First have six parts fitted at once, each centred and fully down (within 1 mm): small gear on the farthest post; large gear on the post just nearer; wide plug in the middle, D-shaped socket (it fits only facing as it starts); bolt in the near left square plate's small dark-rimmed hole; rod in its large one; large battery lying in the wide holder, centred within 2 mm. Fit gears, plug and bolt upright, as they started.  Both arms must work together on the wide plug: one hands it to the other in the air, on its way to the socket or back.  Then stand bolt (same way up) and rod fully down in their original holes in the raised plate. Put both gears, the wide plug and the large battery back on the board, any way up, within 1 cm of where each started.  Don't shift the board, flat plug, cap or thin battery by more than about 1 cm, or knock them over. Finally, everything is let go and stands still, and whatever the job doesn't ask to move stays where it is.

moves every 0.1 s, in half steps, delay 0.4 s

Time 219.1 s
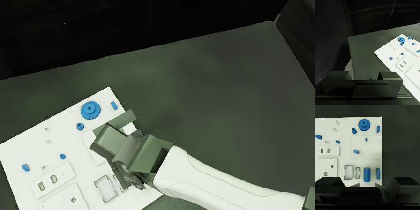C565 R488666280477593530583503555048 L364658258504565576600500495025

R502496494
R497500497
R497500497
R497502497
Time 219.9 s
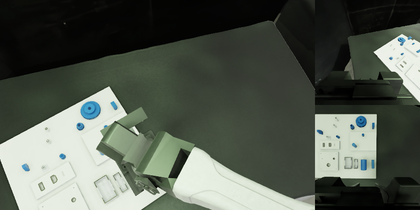C565 R495656276481594528583501555048 L364658258504565576600500495025

hold
hold
hold
hold
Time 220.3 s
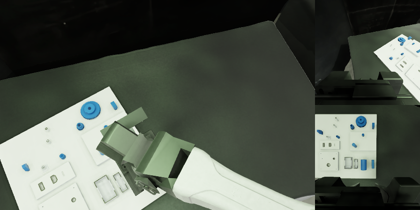C565 R495656276481594528583501555048 L364658258504565576600500495025

hold
hold
hold
hold
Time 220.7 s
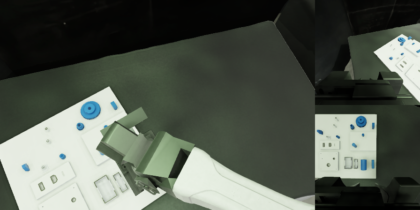C565 R495656276481594528583501555048 L364658258504565576600500495025

done
